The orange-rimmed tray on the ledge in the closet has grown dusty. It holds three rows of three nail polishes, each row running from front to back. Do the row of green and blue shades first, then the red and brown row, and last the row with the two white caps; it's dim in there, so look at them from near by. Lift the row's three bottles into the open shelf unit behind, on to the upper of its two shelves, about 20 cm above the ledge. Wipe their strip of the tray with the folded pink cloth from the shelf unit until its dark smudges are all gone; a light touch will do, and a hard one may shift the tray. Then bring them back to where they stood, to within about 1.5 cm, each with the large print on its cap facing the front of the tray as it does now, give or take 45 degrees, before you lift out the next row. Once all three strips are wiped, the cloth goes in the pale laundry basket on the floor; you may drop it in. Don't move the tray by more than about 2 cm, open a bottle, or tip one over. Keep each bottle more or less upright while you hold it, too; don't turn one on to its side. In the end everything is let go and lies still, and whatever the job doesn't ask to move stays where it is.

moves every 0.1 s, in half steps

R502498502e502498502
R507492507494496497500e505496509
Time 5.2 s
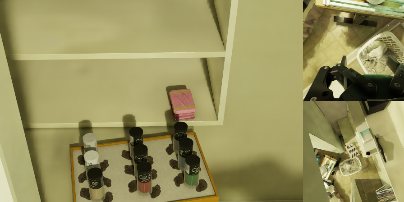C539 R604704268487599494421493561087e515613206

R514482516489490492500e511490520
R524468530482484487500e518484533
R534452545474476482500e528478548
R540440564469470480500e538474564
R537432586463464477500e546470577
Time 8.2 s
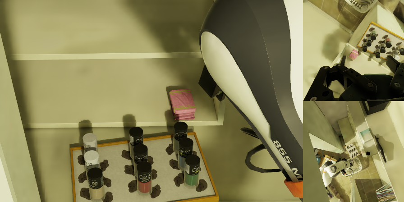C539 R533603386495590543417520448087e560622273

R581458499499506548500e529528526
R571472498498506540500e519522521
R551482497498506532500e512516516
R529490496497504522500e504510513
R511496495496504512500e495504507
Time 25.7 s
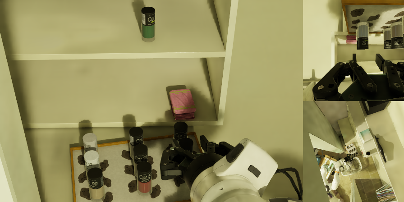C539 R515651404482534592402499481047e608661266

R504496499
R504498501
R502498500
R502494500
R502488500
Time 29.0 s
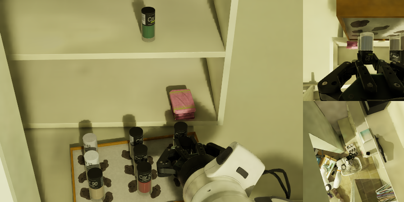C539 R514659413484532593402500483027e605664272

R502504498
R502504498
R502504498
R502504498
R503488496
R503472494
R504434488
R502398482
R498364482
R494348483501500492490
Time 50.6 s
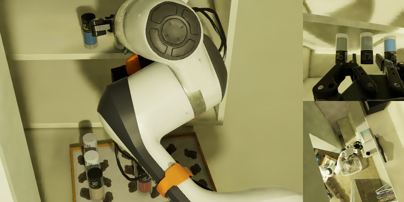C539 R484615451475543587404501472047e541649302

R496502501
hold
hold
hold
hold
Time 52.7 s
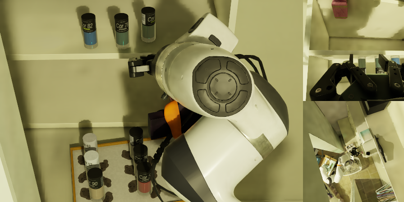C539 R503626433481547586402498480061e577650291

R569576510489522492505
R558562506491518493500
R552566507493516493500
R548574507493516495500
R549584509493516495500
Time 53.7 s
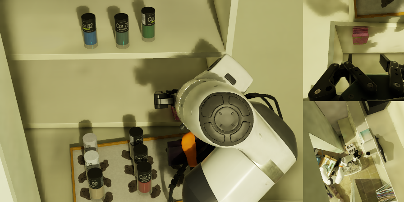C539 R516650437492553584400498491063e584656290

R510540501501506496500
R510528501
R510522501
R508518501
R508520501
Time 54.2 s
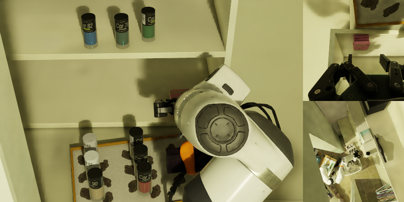C539 R516656438493554584400499492063e585657291

R508522501
R508522503
R508516501
R508510501
R508504499
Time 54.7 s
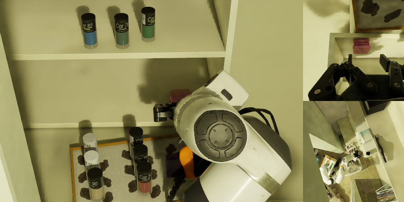C539 R516658438493554584400499492063e585658291

R508502499
R508502499
R510502499
R508502499
R506500499
R504498499
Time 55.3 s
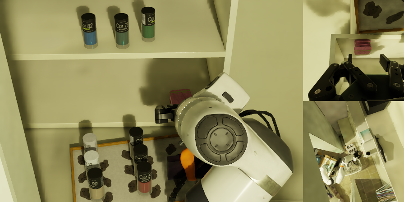C539 R516659438493553584400499493063e586658290

R502494500
R502494500
R502494500
hold
hold
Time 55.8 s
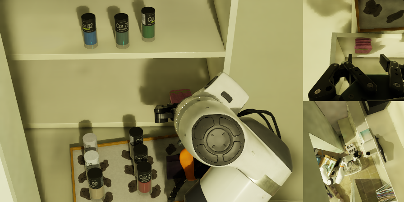C539 R517658438495553585400500494063e585657290

hold
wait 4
R498510514
R496520526
R494532546
R490540559
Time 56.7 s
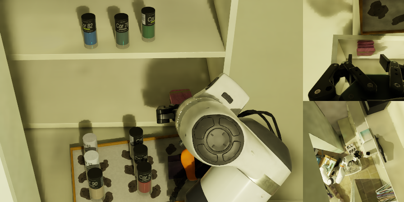C539 R518661441496553584400500495063e584657291

R487540563
R486536561
R486526544
R488520531
R491514519
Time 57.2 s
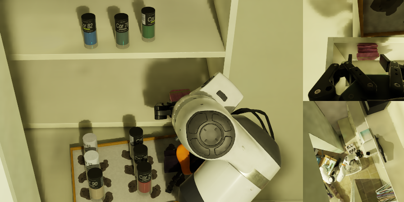C539 R517665447497553585400499496063e580660295

R492512513
R492512511500496498460
R491512509500496498460
R489510507500496500460
R494506503500498500460
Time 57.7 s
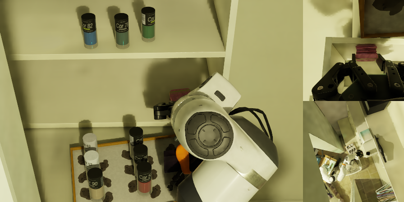C539 R516666449496553585400501495049e579661296

R498504500498498502460
R498504498498500502460
R500504498498500500460
R500504498
R501504496
R501504496
R501504496
R499490490
R500476484
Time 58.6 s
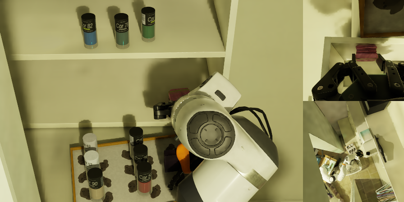C539 R516666449495553585400500494049e579662296

R500460458
R501446432498498500490
R505454406498496500490
R511468390498496498490
R514486383499496496490
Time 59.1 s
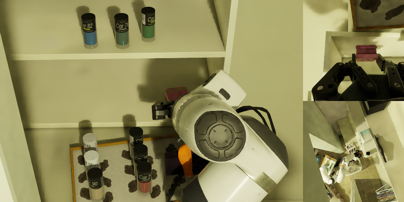C539 R514659439490552585401498490049e585660291

R511498378499496496490
R509502376
R505502376498500498490
R505502406
R505502408498502498490
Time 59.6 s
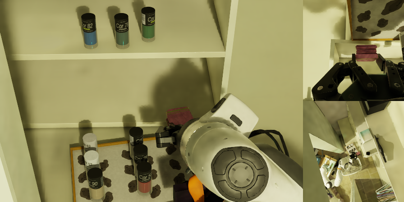C539 R515658421487552584401500484049e597659280

R505502404498502500490
R504500400498500500490
R506498414
R509508422
R507516432
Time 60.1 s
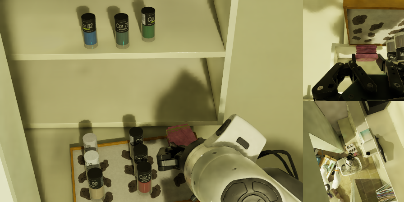C539 R515658408485552584402501482049e603658272

R504520440498504502490
R505518446
R507514452
R507508463
R506508469
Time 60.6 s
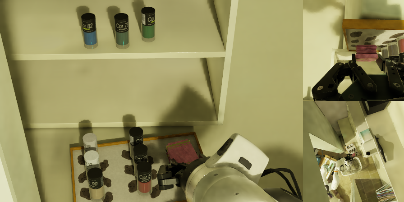C539 R515662402484553583402501481049e606658267

R506510473
R508512475
R507514477
R509512479
R508508483
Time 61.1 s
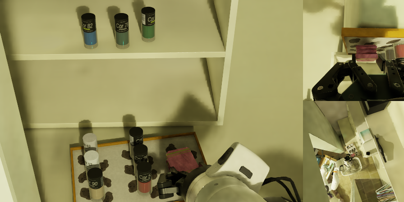C539 R514664399484554583402501480049e607659265

R508504487
R509500491502506502490
R509498493502506502490
R507498493
R505496495
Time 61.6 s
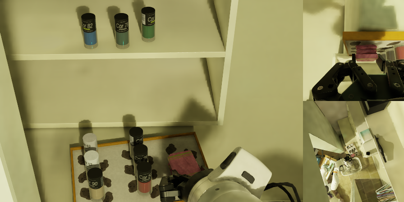C539 R515665398485554583402500482049e608659264

R503496496
R500494498
R500496500
hold
hold
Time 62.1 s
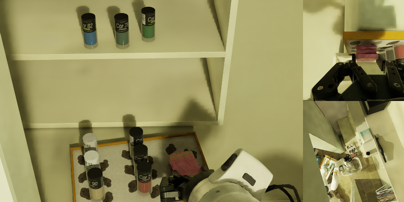C539 R515664398485553583402499483049e608659264

hold
R501508504
R501516506
R501524506
R501530506
R499526506
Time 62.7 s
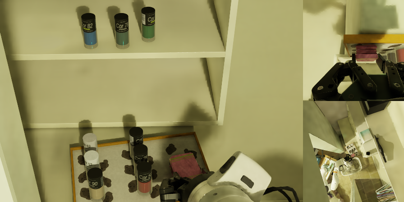C539 R516666398486553584401500484049e608659264

R497518504
R494514517
R492516531
R487516549500494502490
R483516564500492502490
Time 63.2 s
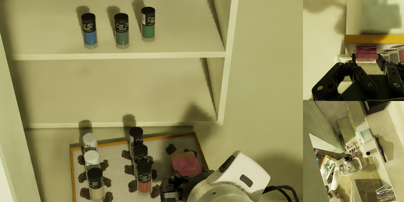C539 R516667400487553584401500484049e607659265

R480516574500488502490
R479516578498484500490
R480516574498480500490
R481516568498480500490
R483516548498482500490
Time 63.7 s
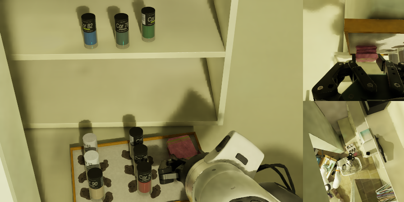C539 R515667411484552584402501480049e604660272

R483516532496484501490
R483518518495486503490
R484518512495488503490
R484518510497490504490
R487516508497492504490
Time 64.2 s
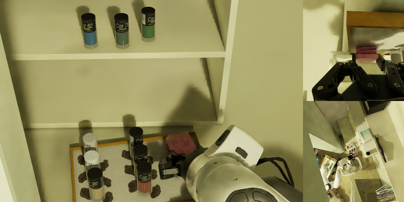C539 R515667413482552584402501479049e603661274

R491516507497496504490
R493514505498500502490
R496512501498504500490
R498512502498506500490
R502512488498508500490
R505512476498508500490
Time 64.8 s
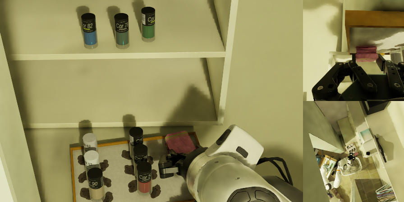C539 R514667414481552583402499479049e603661274

R508512459498508498490
R512510439498508498490
R516512428496508497490
R521512422497508495490
R520512426497508495490
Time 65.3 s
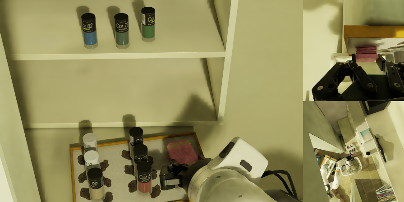C539 R515667406482552584402499480049e606661269

R518512430496508497490
R513512447496506497490
R509512463496506497490
R508498475496506499490
R507482479496506499490
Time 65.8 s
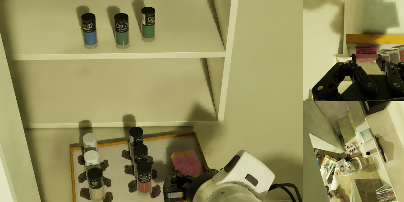C539 R516667400483552584402500480049e608660264

R507454479496506499490
R507426479
R511408481
R512402486499504494490
R514420490499504492490
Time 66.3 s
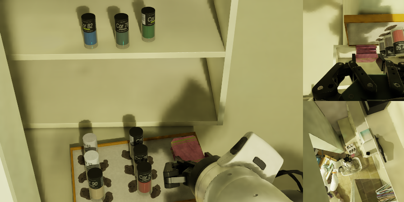C539 R516653397482552584402497481049e608657263

R511438493499504492490
R508464497497502492490
R508482501497502492490
R508492501497502494490
R508496501497504494490
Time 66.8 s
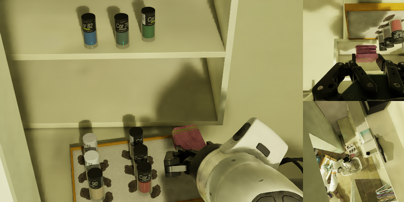C539 R517647396483552584402497481049e607655263

R508498501497504494490
R508498501497502494490
R506496501499502494490
R504494501
R504496499
